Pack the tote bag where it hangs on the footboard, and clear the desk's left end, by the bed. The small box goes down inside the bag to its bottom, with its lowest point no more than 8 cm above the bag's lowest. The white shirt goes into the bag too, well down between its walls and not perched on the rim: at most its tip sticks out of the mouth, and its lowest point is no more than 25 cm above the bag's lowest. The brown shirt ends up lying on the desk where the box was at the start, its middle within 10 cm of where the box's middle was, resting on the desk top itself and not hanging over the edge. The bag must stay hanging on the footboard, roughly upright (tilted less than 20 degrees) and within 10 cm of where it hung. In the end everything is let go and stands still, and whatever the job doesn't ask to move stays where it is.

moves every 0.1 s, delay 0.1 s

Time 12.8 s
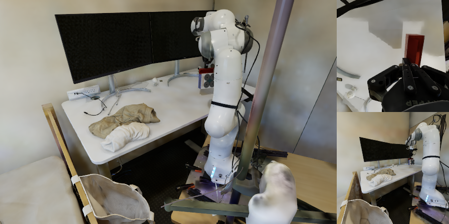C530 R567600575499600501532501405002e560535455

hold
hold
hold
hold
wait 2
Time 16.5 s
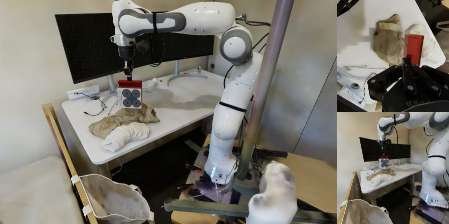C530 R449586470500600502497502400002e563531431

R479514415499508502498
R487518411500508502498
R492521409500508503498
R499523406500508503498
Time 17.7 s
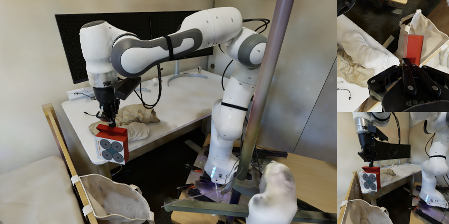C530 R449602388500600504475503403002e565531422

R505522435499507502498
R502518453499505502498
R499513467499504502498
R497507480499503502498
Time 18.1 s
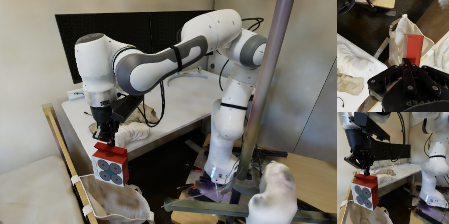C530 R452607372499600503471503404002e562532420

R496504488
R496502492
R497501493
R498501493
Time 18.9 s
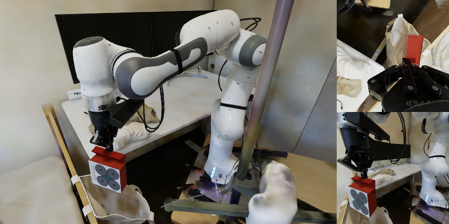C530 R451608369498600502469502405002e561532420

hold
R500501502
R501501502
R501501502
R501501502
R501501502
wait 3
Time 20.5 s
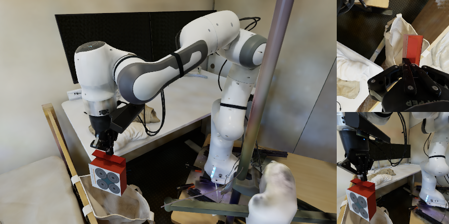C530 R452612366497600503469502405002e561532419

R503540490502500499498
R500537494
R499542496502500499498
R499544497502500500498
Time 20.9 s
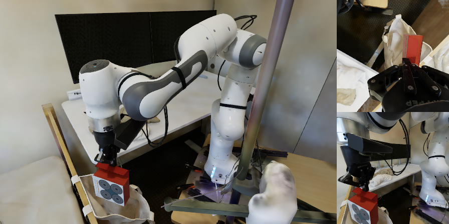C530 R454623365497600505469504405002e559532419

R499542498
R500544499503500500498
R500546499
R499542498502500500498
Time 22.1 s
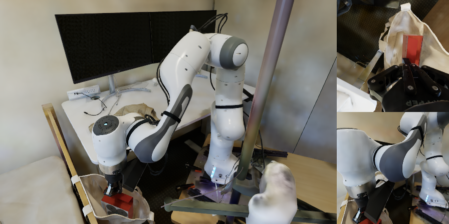C530 R453660366494599514469512406002e541536418

R497532497
R497534498
R495536499502501500498
R494538501
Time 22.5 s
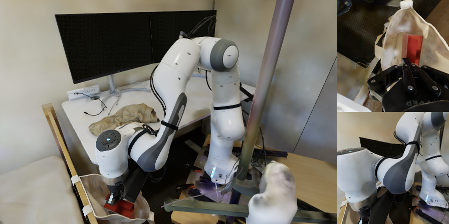C530 R453669367493598517468514406002e534539418

R495541499
R497543498500501499498
R500546496
R502538495
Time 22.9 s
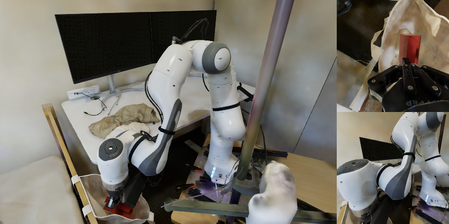C530 R451679368491598519468515407002e528541417

R499532496500501498498
R497526497
R496523497
R496519497
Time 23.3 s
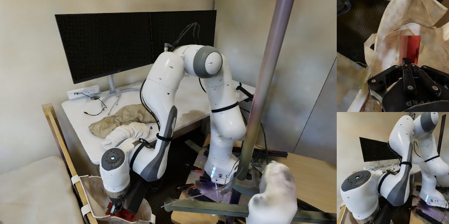C530 R452686368491598519468515407001e523545417

R496518497
R496517496500501499499
R497517496
R497518496
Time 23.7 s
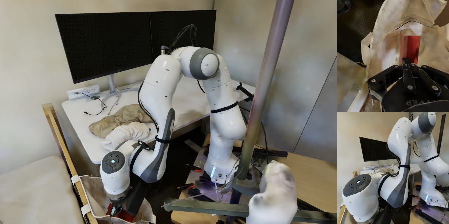C530 R451689369491598519468516407001e521546416

R497518496
R497518496
R497516495
R497513495
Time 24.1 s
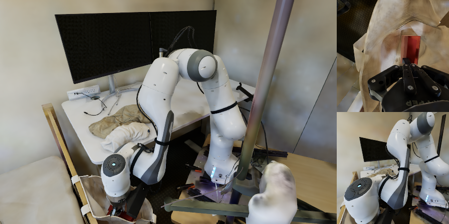C530 R451692369492598519468516407001e519547416

R496509495
R496507496
R496505496
R497505497
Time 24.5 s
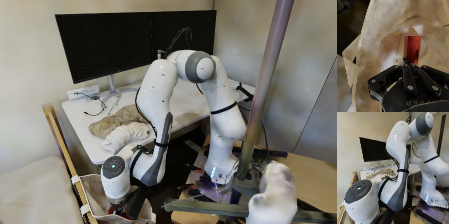C530 R451694368492598519468515407001e518549416

R497503498
R498502499
hold
hold
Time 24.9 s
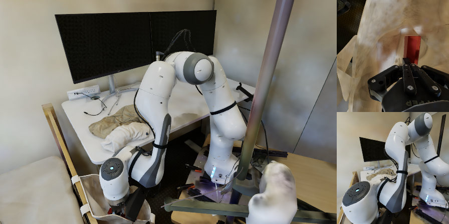C530 R450695368493598519467515407001e516550415

R500498500
R500498500
R500498500
R500498501
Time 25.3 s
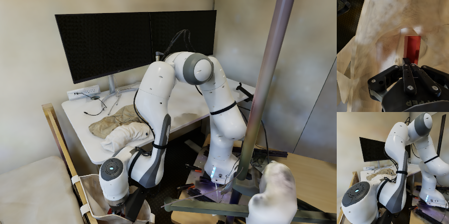C530 R450695367493598519467516407001e516550415

R500498501
R501498501
R501498501
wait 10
R501500501
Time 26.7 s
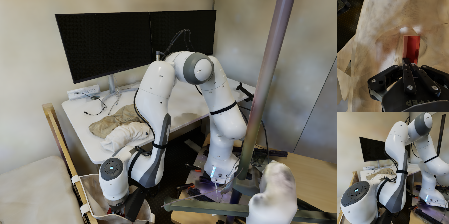C530 R450694367492598519467516407001e516549415

R502500501
hold
hold
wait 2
R501501501500500500517
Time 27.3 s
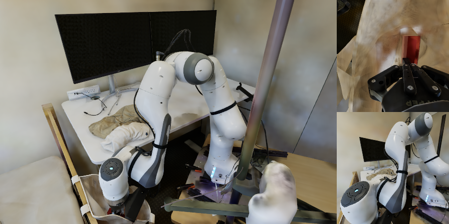C530 R450694367492598519467516407001e517549415

R501501501500500500517
R501501501500500501516
R501500501500500501512
hold
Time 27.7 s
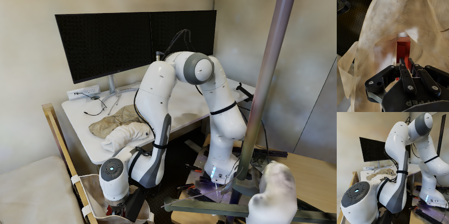C530 R451695368493598519467516407018e517549415

hold
R498499500
R498500500
hold
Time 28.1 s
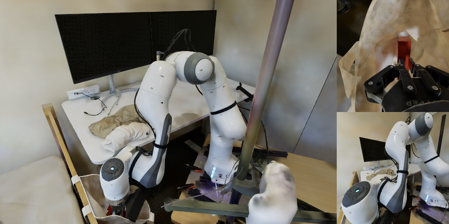C530 R451694368492598520467516407018e517549415

hold
hold
hold
R500496499
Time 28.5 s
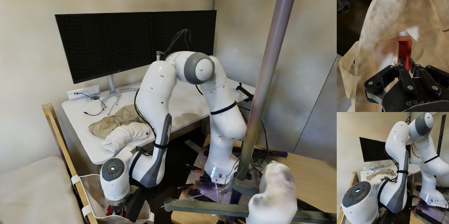C530 R451694368492598520467516407018e517549415

R500491499
R501477498499500499500
R504465497
R507454496499500497500
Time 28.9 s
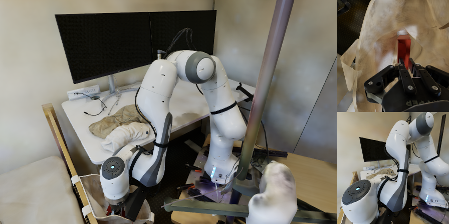C530 R450690367490598518466514407018e520547415

R510447498499499496500
R510442499499498496500
R510440502498497495500
R510438504496496495500
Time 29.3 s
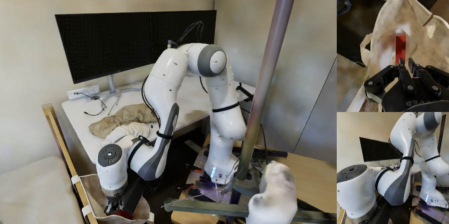C530 R450675365491598517466513407018e530541417

R510437505495495495500
R510436506494493495500
R510436506494492495500
R512435509494488495506
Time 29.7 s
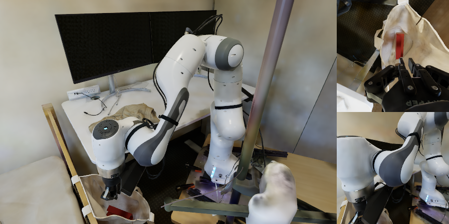C530 R451656365492599511470508405018e543535418

R514434511494485494506
R516433517494480494516
R517431522494475493511
R514436529495471493521
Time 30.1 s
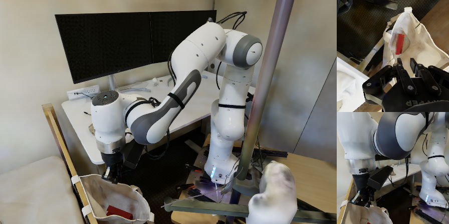C530 R454637370494600505486504401035e558532420

R511440533495469493513
R503454540496467494522
R496466544496466494513
R485482551497466494518
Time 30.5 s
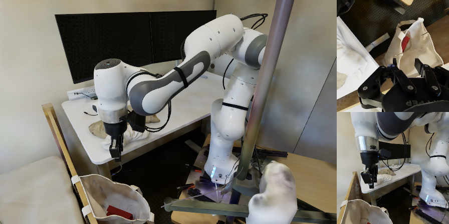C530 R455621384496600503515504401053e568531422

R478493555497465494513
R471500559497465495515
R467504561498465495508
R464505560499466496514
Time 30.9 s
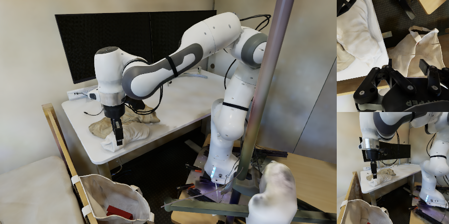C530 R449619402497600501546502411075e567531424

R462506558499467496507
R465505549499471497512
R467505542499474497507
R473503529499480497506
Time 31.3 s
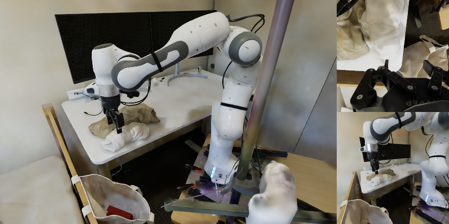C530 R441620419498600500568501427087e561531427

R478502519500485498500
R483501509500490498500
R487501504500493498500
R489501501499494498500
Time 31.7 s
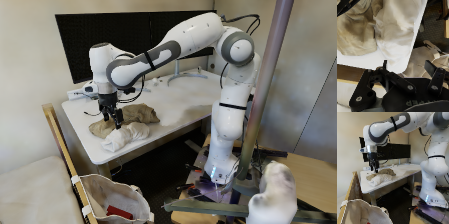C530 R437621424499600501574501433088e557532428

R490501501499495498500
R491501501499496498500
R492501501499497498500
R495501500
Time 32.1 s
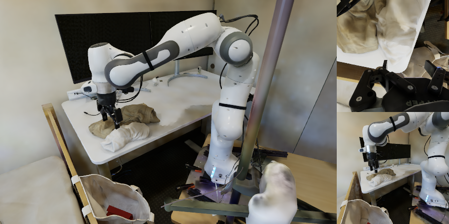C530 R436621424499600500577501436088e555532428

R497501499
R500500498
R501499497
R502499497
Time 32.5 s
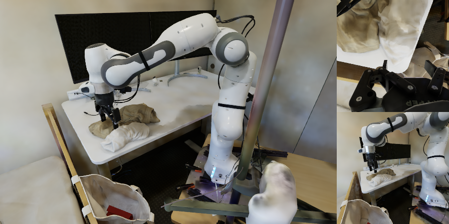C530 R434621424500600500577500437088e553532428

R502499498
R503499499
R503499500
R503499499
R503499499
R503499499
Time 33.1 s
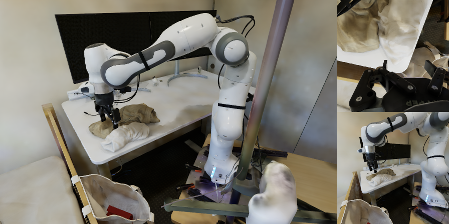C530 R434621424500600500577500437088e553532428

R503499499
R502500500
R502501500
R502502500
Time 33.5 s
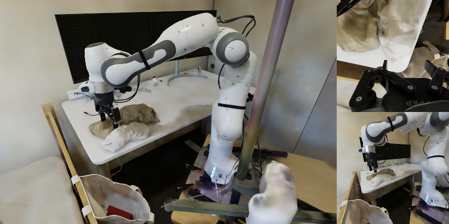C530 R435621424500600500577500437088e553532428

R502502500
R501502500
hold
hold
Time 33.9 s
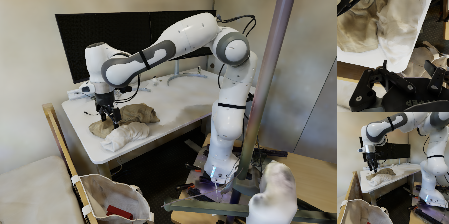C530 R435621424501600500577499437088e554532428

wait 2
R499513501
R498527502
R498539503
R497545503
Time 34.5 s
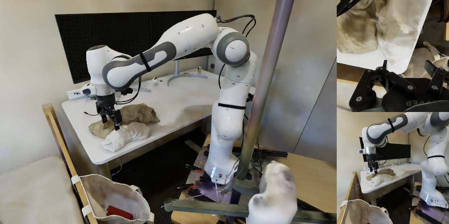C530 R436626424501600500577499436088e553532428

R495535503
R494533503
R493529502
R493527502
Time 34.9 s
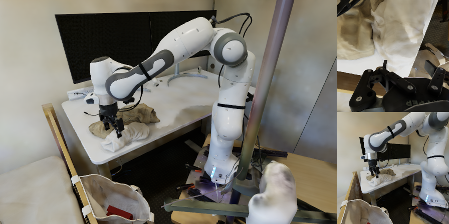C530 R437636425501600500577499436088e551532428

R493522502
R493519502
R493517502
R493516502
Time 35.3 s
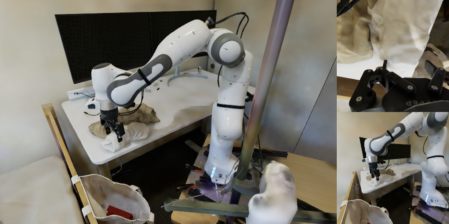C530 R437641425501600499577499436088e549533428

R493514502
R494515501
R494515501
R495516501
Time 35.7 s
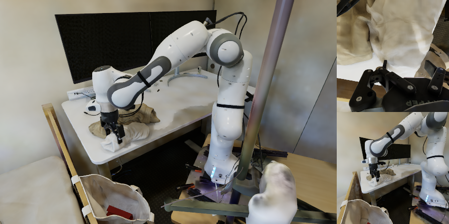C530 R436643425500600499577499436088e548533428

R496516501
R496515501
R497514501
R497514501
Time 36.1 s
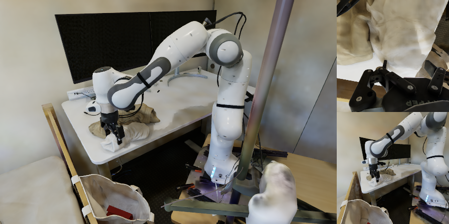C530 R436644425499600499577500436088e548533428

R497514501
R497514501501500499460
R497514501501500499460
R498514501501499498460
R501516499501499497460
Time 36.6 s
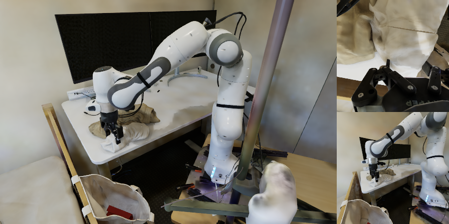C530 R434643426498600499576501435067e548533429

R502516498501499497460
R502516498501499497460
R503517498501499496460
R503516498501499496460
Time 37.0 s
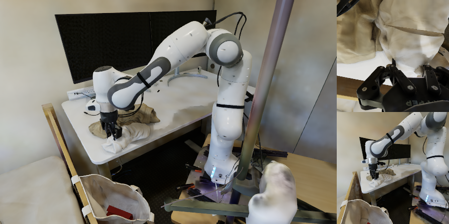C530 R434643426497600499576502435052e548533429

R503516498501499496460
R503516498501499496490
R503516498501499496490
R503516498501499496490
R503516498501499496490
R503516498501499496490
R503516498501499496490
R503516498501499496490
R503516498501499496490
R503516498501499496490
R503516498501499496490
R503516498501499496490
R503516498501499496490
R503516498501499496537
R503516498501499496537
